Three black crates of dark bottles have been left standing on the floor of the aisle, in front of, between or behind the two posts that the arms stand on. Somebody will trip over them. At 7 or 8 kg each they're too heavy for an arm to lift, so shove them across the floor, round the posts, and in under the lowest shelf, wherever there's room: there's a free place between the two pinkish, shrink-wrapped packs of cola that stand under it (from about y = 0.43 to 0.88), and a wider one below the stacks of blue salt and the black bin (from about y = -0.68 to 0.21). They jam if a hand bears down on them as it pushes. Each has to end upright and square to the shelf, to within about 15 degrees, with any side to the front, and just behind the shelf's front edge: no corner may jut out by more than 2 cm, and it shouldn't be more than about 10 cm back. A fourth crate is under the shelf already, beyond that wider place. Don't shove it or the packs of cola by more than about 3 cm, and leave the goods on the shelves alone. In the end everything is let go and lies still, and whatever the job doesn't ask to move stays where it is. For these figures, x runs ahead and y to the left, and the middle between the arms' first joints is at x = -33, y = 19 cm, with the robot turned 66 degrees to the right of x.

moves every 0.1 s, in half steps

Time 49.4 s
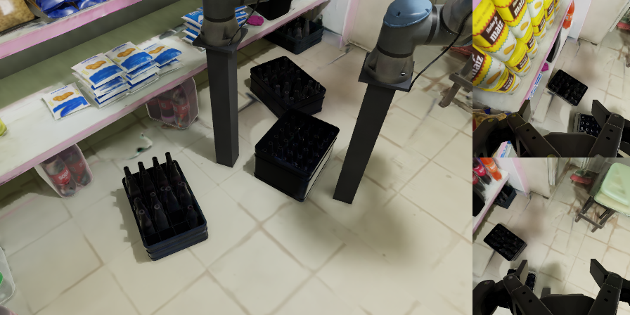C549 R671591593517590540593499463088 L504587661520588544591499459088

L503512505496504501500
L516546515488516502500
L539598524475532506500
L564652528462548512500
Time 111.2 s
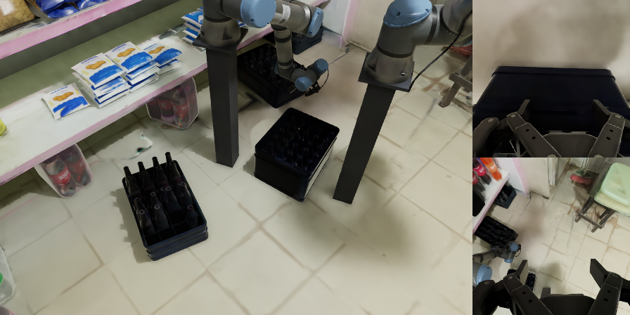C549 R671591593517590540593499463088 L575849684467585542421500438088

L485484528
L483482532502494500500
L500500500500500500500
hold
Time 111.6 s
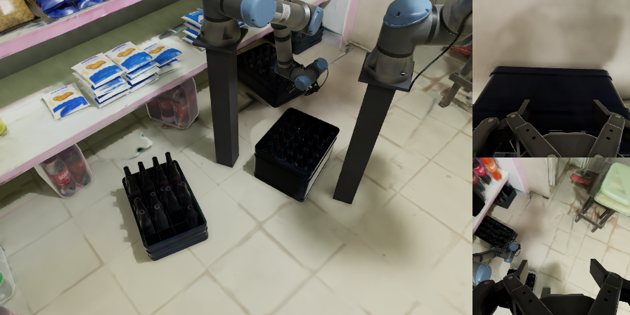C549 R671591593517590540593499463088 L574849684466585541422499437088

L514506486
L509502491
L507502493
L495498505502500500500
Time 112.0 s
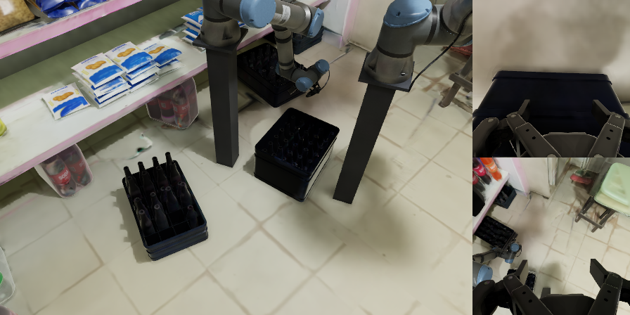C549 R671591593517590540593499463088 L576849682466584542422500437088

L492494511506500501500
L490492515
L488492514502498500500
L487492516
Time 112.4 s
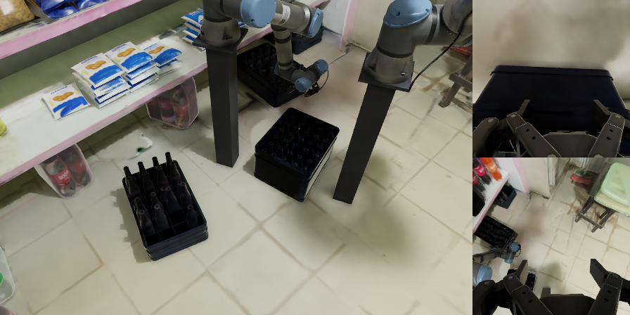C549 R671591593517590540593499463088 L574849684466583543422500437088

L491488519
L493486521502498500500
L490484525
L490484525
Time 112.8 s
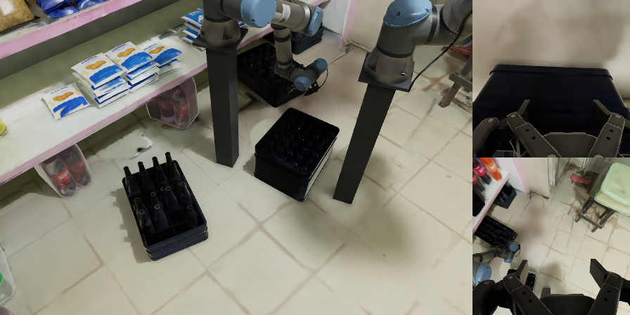C549 R671591593517590540593499463088 L574848684466584542422500437088

L487484528
L485482532502496500500
L500500500500500500500
L500500500
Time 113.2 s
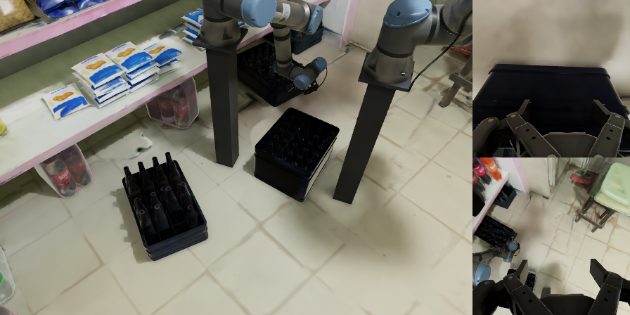C549 R671591593517590540593499463088 L573848685465584541423499436088

L520510473
L513506480
L503504494
hold
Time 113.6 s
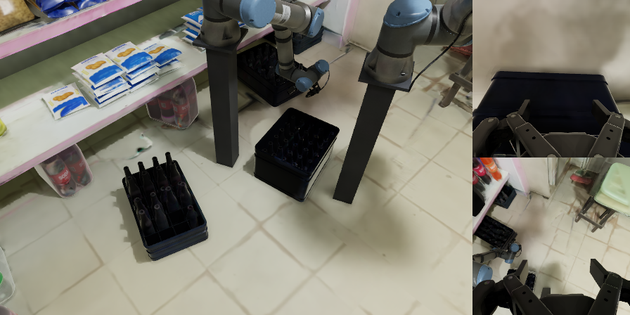C549 R671591593517590540593499463088 L575849682465584542423500437088

L509504505
L519510511
L524512514500502498500
L510506514
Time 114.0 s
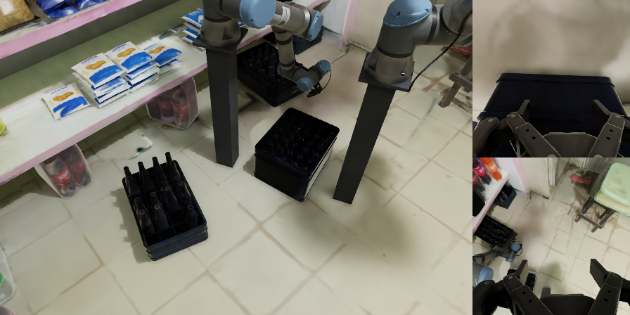C549 R671591593517590540593499463088 L578850684466584542422500437088

L496498512
L488492514
L489490517500498500500
L493488519
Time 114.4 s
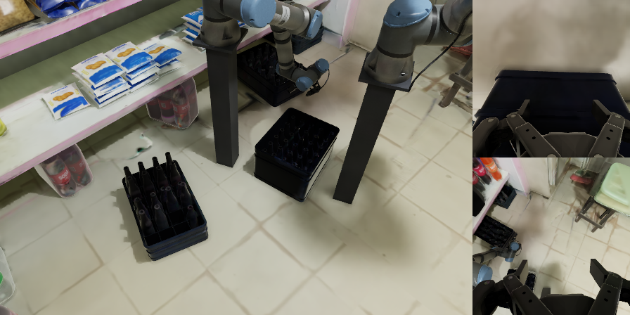C549 R671591593517590540593499463088 L576850686466584542422500437088

L493488519
L491488517500498500500
L491488517
L494492511
